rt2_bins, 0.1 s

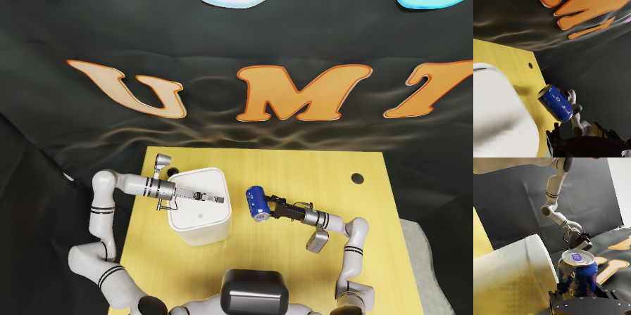R 358 -58 315, 18 97 15, 32 -21 93, 61. L 338 102 403, 0 -92 -38, -36 -35 86, 64. Camera 33 15 1216, 49 3 -87, 4 -100 -1

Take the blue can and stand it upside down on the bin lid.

0 128 135 143 128 112 133 175 131 121 129 118 146 132 1
